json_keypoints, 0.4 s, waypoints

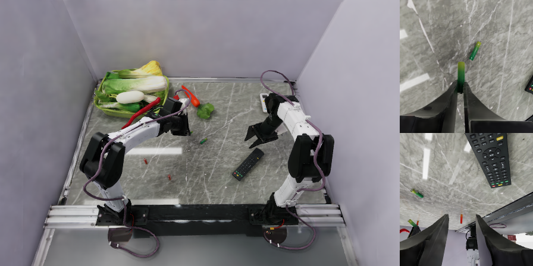R 282 -226 123, -8 23 -97, -92 -39 -2, 39. L 346 48 102, 45 -48 -75, -28 -87 39, 9. Camera -181 20 953, 52 -3 -85, -1 -100 2
{"right": {"points": [291.7, -253.6, 239.5, 308.8, -213.9, 123.7, 254.3, -237.2, 122.8]}, "left": {"points": [292.6, 106.1, 192.3, 342.3, 35.4, 107.7, 350.5, 60.9, 96.2]}}

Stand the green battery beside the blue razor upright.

{"right": {"points": [291.5, -253.7, 239.6, 309.2, -213.7, 123.8, 253.9, -237.4, 122.8]}, "left": {"points": [289.9, 65.1, 212.3, 307.4, 5.3, 109.3, 307.5, 23.4, 100.8]}}
